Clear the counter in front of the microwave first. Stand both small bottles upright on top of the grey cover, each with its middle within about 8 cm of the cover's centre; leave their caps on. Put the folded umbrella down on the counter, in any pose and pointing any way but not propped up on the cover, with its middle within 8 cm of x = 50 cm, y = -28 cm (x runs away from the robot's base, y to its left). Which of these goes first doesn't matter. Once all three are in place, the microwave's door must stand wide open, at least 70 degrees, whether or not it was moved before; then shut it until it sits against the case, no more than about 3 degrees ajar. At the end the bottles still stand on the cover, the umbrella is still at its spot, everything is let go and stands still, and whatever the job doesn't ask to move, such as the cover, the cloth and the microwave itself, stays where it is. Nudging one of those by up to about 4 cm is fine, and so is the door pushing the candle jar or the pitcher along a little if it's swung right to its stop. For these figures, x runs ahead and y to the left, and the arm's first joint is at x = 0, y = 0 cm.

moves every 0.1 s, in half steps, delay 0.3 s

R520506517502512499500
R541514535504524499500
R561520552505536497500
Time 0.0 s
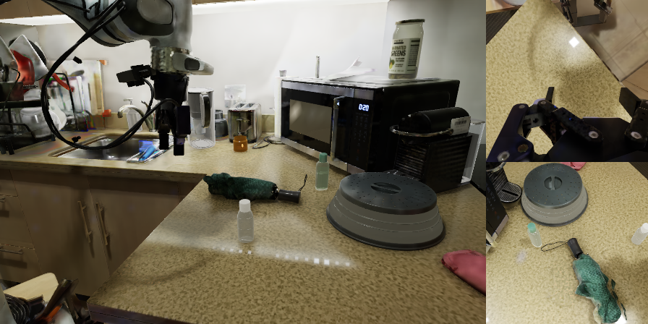C519 R458549408492598483444510582088e390451330

R573524563507542498500
R580526569507546498500
R581526573509548498500
R581526573509548498500
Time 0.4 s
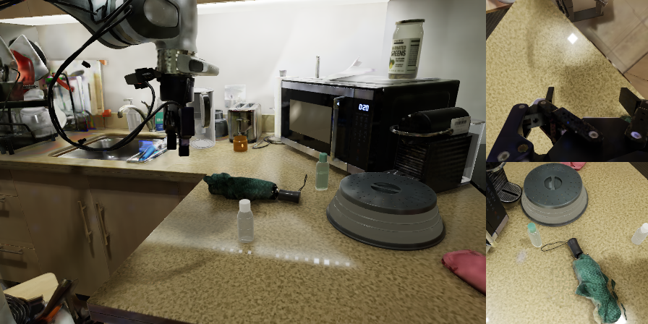C519 R464551412493599486455509589088e394451333

R579524573507548498500
R579524573507548498500
R578522575507548498500
R581524573507548498500
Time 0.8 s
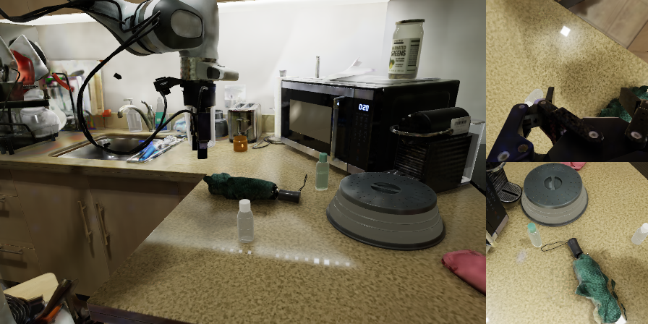C519 R475555421493599491476507597088e403452341

R581524573505546497500
R583524572505546495500
R584524570505546495500
R564518551503534497500
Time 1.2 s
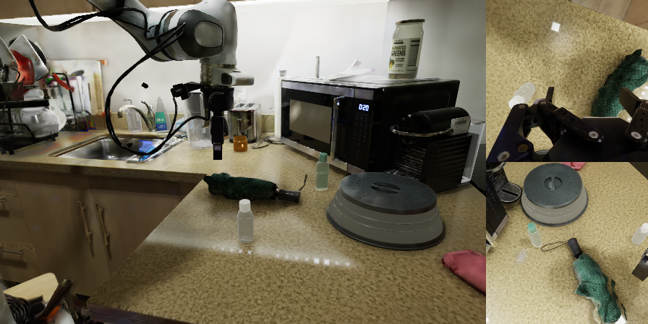C519 R485559431494600496499504600088e412454348

R561518546501532496500
R558514541499530494500
R558512541499528494500
R544510531499520494500
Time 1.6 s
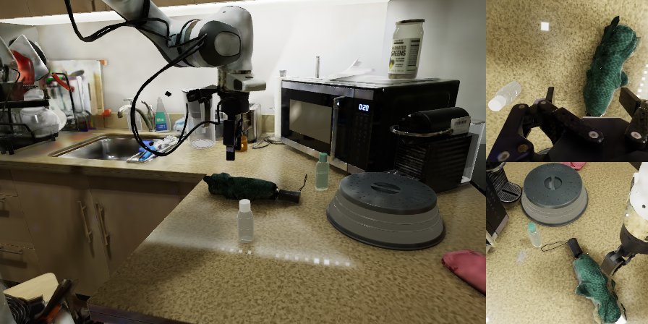C519 R493562439494600499518502598088e420457354

R540510528499518496500
R535508525499516496500
R533508525499516496500
R532506522499514496500
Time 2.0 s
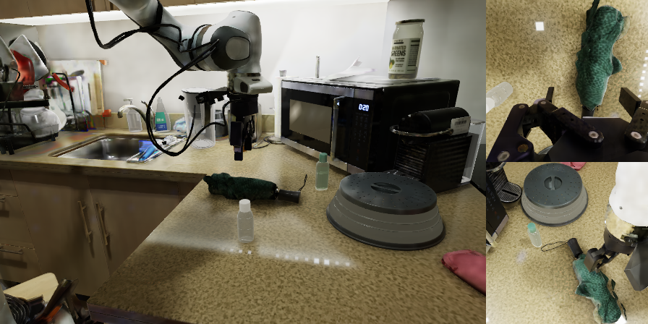C519 R499564443496600500529501596088e424460358

R530506522499514496500
R528506519499512496500
R527506517499512496500
R527508517499512496500
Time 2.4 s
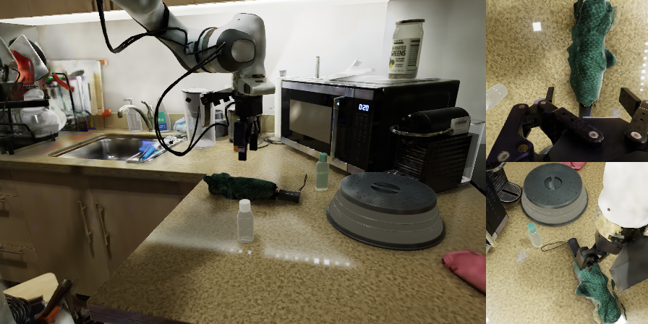C519 R502564446497600500535501594088e427462360

R521506514499508496500
R518504511499506496500
R515502508
R513500505
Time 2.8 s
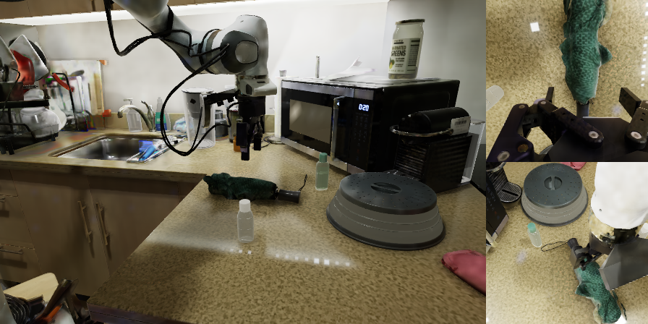C519 R504565447498600501539500592088e428463361

R512500503
R512500503
R510502502
R506502501
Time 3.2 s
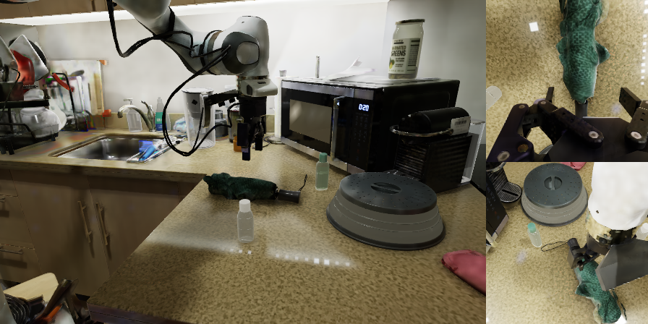C519 R505565448498600501540500592088e429464362

hold
hold
hold
hold
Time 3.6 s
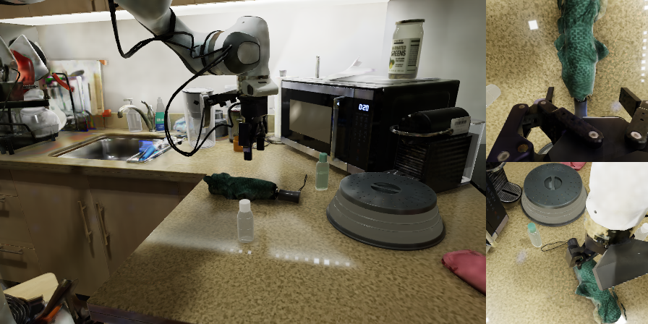C519 R506565448500600500541500591088e429464362

hold
R501520502500494500500
R502542507500490500500
R504564509500486500500
R504582509500484502500
R503588505500486502500
R500588500501488502500
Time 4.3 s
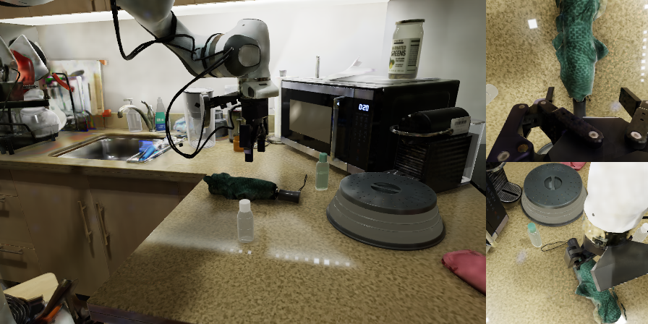C519 R507569449500600500539500592088e430466364

R499562498501492502500
R495554495502494500500
R496546493
R496544491
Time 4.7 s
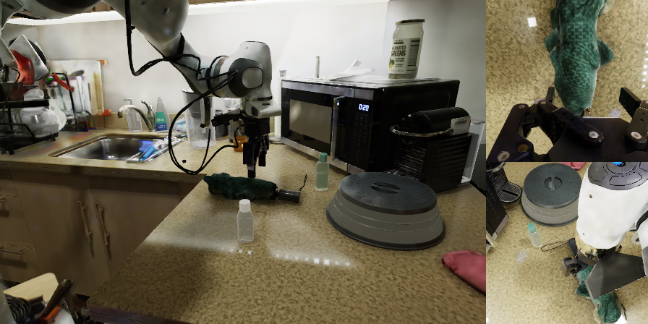C519 R508582451500600500536500593088e434469367

R494532490
R494530490
R494526490
R494524490
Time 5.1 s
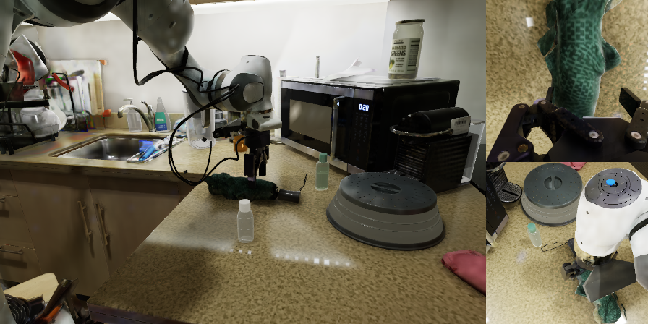C519 R508587451500600500536500593088e436471369

R494524490
R494522490
R494522490
R494522492
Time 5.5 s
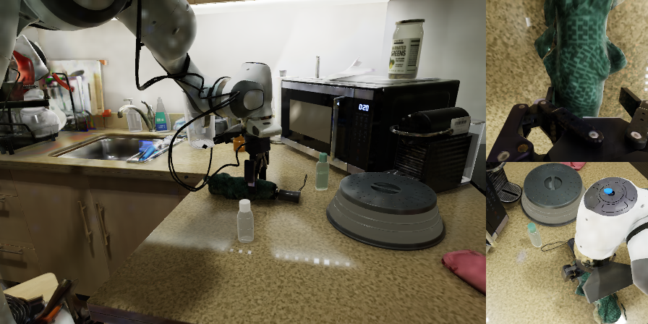C519 R508592451500600501535500593088e437473370

R494518492
R494512492
R494506490
R494502490
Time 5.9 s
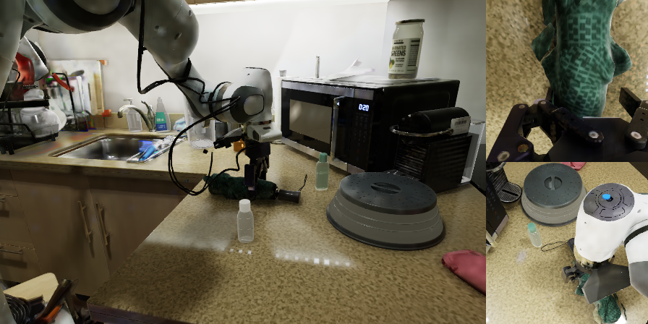C519 R508594451500600501535500594088e438474370

R494500490
R494500490
R494498492
R493496494
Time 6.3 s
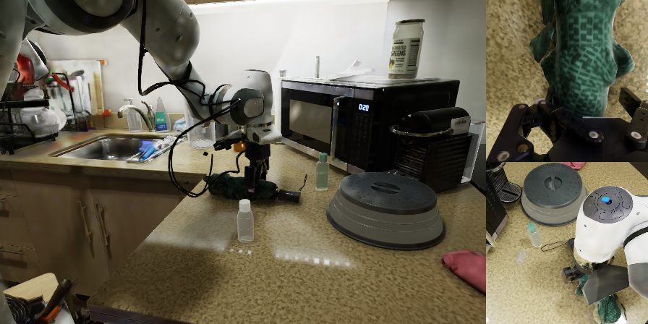C519 R508595451500600501535500594088e438474371

R495494495
R497492497
R497492497
R499496498
